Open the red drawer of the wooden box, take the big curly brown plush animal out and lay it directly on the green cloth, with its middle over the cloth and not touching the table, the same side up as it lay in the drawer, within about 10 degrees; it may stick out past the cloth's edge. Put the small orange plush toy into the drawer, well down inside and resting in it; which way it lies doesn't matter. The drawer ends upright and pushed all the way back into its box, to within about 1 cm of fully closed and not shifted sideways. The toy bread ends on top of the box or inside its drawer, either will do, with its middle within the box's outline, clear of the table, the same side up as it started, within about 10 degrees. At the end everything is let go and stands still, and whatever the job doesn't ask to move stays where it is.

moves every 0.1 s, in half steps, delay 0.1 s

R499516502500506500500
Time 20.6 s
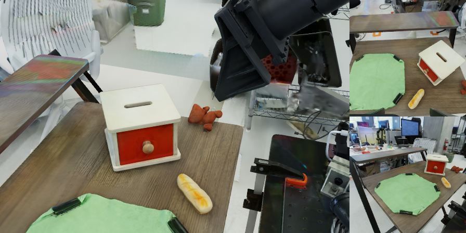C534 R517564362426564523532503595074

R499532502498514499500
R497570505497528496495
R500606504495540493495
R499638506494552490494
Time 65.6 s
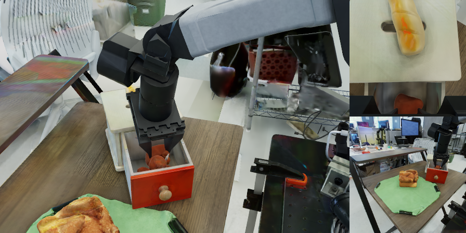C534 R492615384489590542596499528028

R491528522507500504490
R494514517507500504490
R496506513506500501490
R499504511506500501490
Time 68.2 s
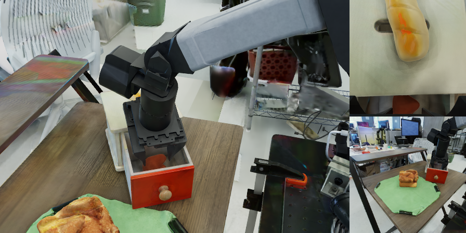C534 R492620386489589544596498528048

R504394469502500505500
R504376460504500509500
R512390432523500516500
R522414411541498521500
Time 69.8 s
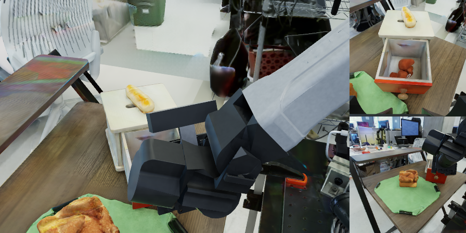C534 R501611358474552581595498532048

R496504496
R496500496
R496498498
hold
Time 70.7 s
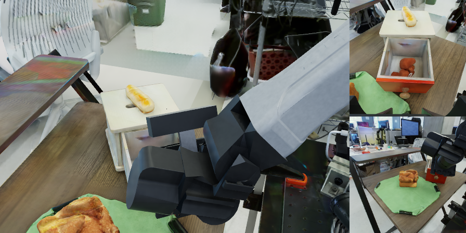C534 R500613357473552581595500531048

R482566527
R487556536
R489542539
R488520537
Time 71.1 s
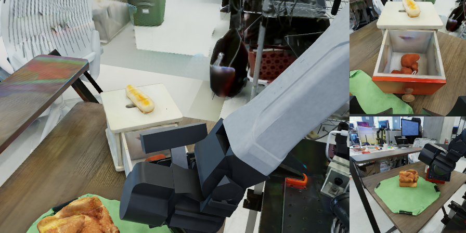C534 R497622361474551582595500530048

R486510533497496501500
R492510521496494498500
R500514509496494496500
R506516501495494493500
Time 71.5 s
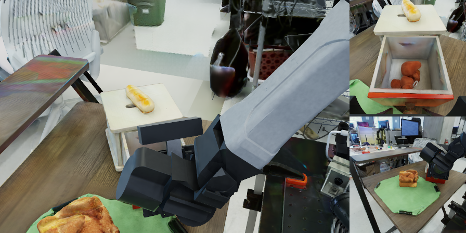C534 R495622366473549583596503529048

R507516499495494493500
R510516498495496493500
R510516498496496494500
R511512501496496494500
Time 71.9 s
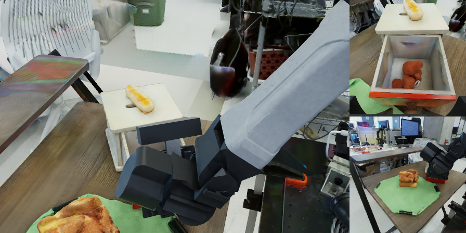C534 R494622366472550582595503531048

R506508501
hold
hold
R498496499
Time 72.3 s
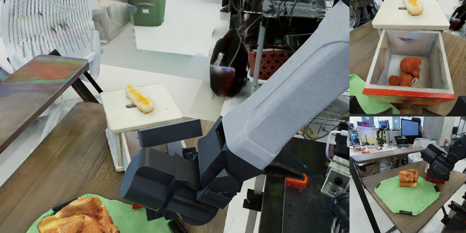C534 R496624366473552581595500532048

R498496499
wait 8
R499498502502502501495
R499496502502502501495
R499496502502502501495
R499498502502502501495
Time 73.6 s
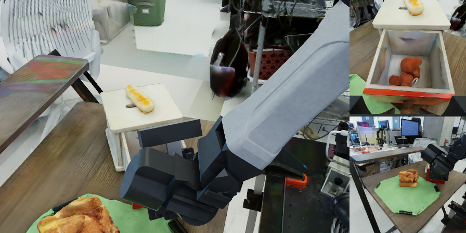C534 R496624366472552581595500532041

R499498502502502501495
R499496502502502501495
R501498503500502500495
R499498502500500500495
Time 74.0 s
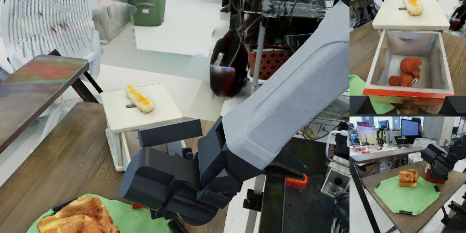C534 R496624366473552581595500532030

R499498502500500500495
R498498499500500500495
R498498499500500500495
R500498500500500500495
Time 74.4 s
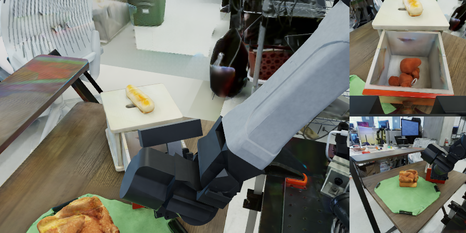C534 R496624366473552581595500532023

R500500500500500500495
R500500500500500500509
R501490503493500496500
R503480508485500495500
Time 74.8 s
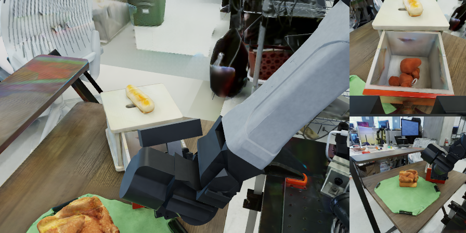C534 R496624366473552581595500532022

R501472516477498493500
R501466525472498493500
R494470539479498496500
R488478547488496496500
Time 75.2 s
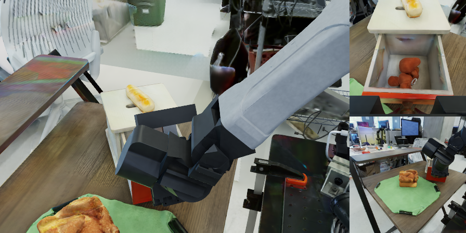C534 R496621370476560576595500530022

R483488552493494496500
R480494555496492498500
R473498558498492499500
R470504561498492499500
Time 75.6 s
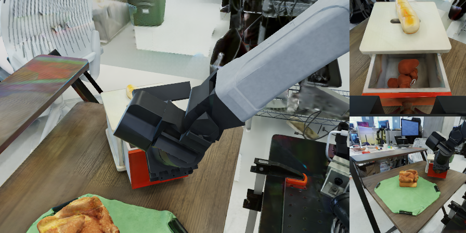C534 R494619377477563574596501529022

R465508561500492500500
R464506563500492500500
R464506558502492501500
R466506555503492504500
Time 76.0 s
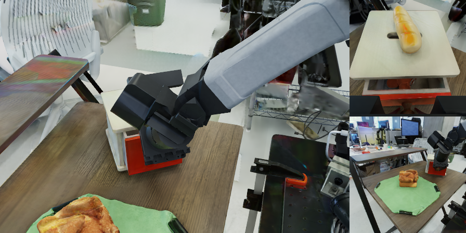C534 R491619389478564574596499529022

R470506543504492504514
R471504535504492504512
R474504521503494504506
R479506510501494503500
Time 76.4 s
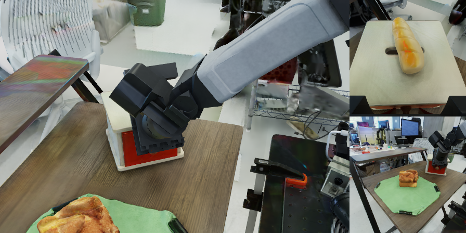C534 R489619396477562575595499530034

R485508504
R487508503
R487508503
R487508503
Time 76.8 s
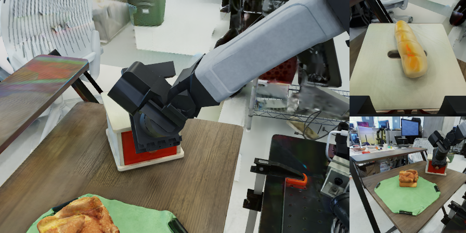C534 R488619397476561575595499530033

R490508502
R493506501
R497504501
hold
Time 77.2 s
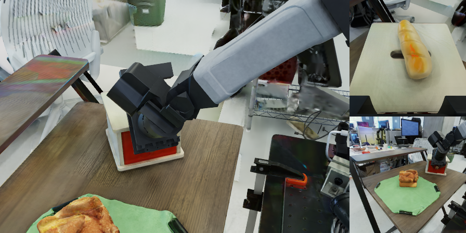C534 R487620397475561575595500532033

hold
R504500487
R509496473
R518480451500500500508
R529464429500500500508
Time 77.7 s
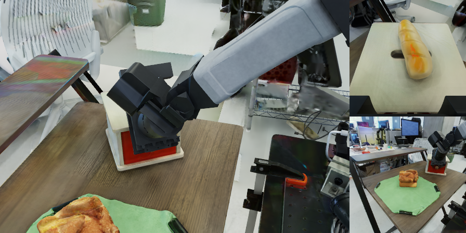C534 R487620397475562575595500532035

R533438416500500500514
R536412419502504501509
R537418444504508502510
R543438463504510497500
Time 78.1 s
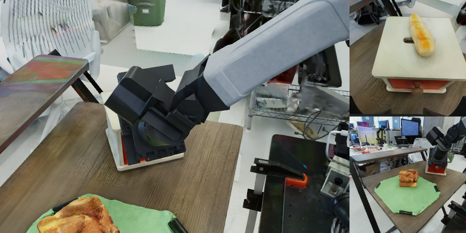C534 R487614384471562573593502536052

R541466480503508495500
R538480490502508492500
R530480493503506495500
R527478495502504496500
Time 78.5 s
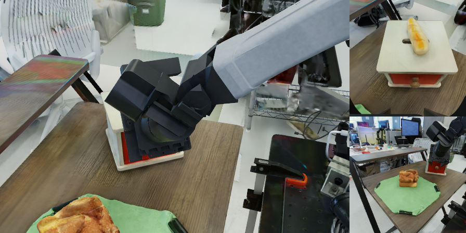C534 R489610382472562573594502534055

R522476495
R522476495
R520480496
R515490496
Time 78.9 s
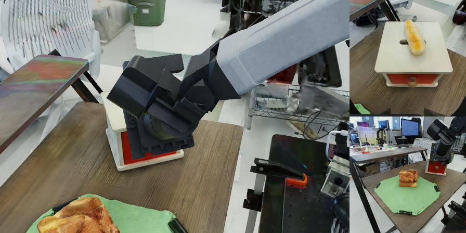C534 R491608381473562574594502533055

R511504496
R508510497
R505508498
R500504500
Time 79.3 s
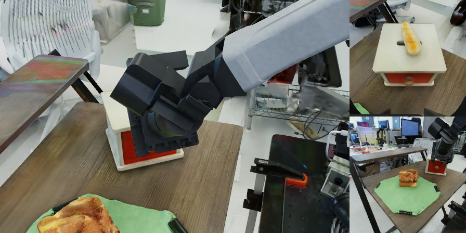C534 R493607381474562574595500532055

hold
R496502500
R496502500
R496502500
R496502500
R496502500
R496502500
R496500500
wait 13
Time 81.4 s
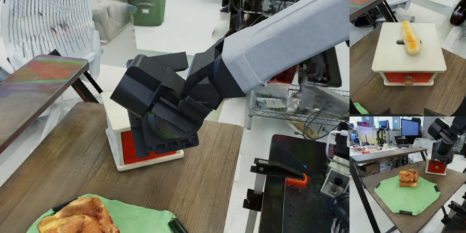C534 R493608381475562574595500532055

hold
hold
